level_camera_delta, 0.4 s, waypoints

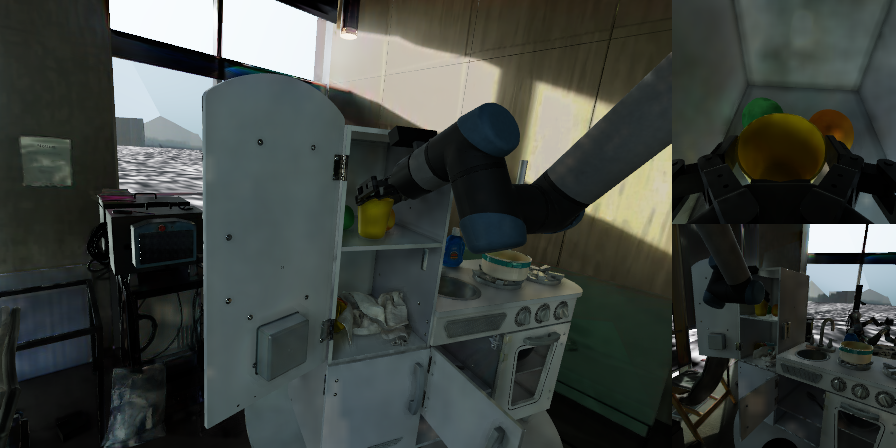R 92 89 677, -39 47 79, 89 -1 45, 75. Camera 780, 2 21 98, 100 -8 0

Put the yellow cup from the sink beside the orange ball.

R500501501500500500510
